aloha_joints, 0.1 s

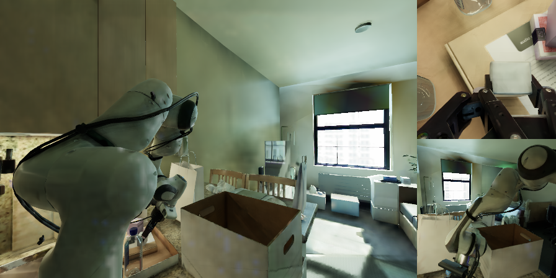R joints 16 44 23 -118 40 152 51, 373 418 71, -34 45 -82, 81 59 -1, 44. Camera -105 -336 541, 80 59 1, 59 -80 -1
[0.283, 0.772, 0.401, -2.052, 0.705, 2.645, 0.889, 0.50]

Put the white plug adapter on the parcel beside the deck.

[0.292, 0.806, 0.401, -2.016, 0.716, 2.647, 0.876, 0.05]
